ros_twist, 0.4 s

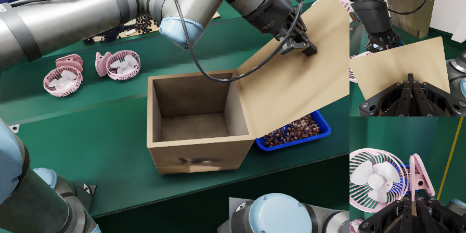R 394 -478 382, 0 0 -100, -87 -49 0, 9. L 329 -342 410, -11 -80 -59, -98 17 -5, 0. Camera -80 -115 761, 51 12 -85, 13 -99 -7

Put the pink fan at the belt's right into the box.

right_twist: {linear: {x: 0.009, y: 0.012, z: 0.075}, angular: {x: -0.03, y: -0.04, z: -0.19}}
right_gripper: {position: 0.000}
left_twist: {linear: {x: -0.001, y: 0.059, z: 0.016}, angular: {x: 0.03, y: 0.05, z: 0.07}}
left_gripper: {position: 0.000}
